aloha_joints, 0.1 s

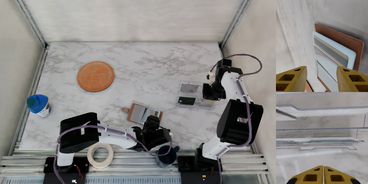R joints -13 92 69 -61 -3 -7, 296 -368 98, 11 3 -99, -14 -99 -4, 0. L joints -79 111 62 -8 -46 44, 192 -92 50, 77 -24 -59, -56 21 -80, 35. Camera -164 -6 944, 51 -2 -86, -1 -100 1
[-1.382, 1.940, 1.078, -0.133, -0.809, 0.770, 0.38, -0.220, 1.604, 1.211, -1.068, -0.055, -0.114, 0.00]

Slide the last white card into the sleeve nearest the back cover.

[-1.382, 1.975, 1.105, -0.159, -0.852, 0.752, 0.38, -0.224, 1.633, 1.211, -1.022, -0.035, -0.149, 0.00]
